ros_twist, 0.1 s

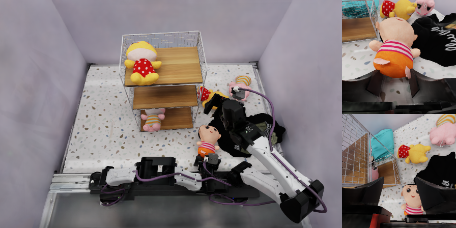R 286 -195 230, 89 5 -44, -13 -92 -38, 88. L 125 -165 24, 98 -15 -15, -15 -99 0, 62. Camera -150 6 980, 47 0 -88, -1 -100 -1

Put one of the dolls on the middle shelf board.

right_twist: {linear: {x: 0.000, y: 0.000, z: 0.000}, angular: {x: 0.00, y: 0.00, z: 0.00}}
right_gripper: {position: 0.089}
left_twist: {linear: {x: -0.005, y: -0.002, z: -0.001}, angular: {x: 0.00, y: 0.00, z: 0.00}}
left_gripper: {position: 0.021}
